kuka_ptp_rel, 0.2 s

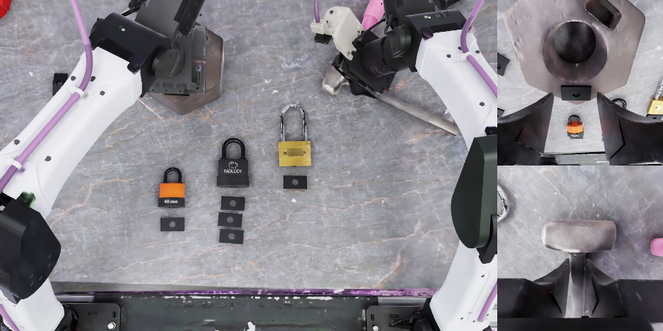R joints 8 126 93 -47 -22 -52, 424 -199 21, 11 40 -91, 90 -43 -9, 22. L joints -27 118 99 -53 -9 -24, 396 116 96, 32 0 -95, -3 -100 -1, 59. Camera 142 -6 851, 15 0 -99, 1 -100 0

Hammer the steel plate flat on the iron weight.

R: PTP_REL {A1 -0.05, A2 -0.07, A3 -0.15, A4 -0.18, A5 -0.10, A6 -0.14}
R: GRIP(0.0)
L: GRIP(59.6)
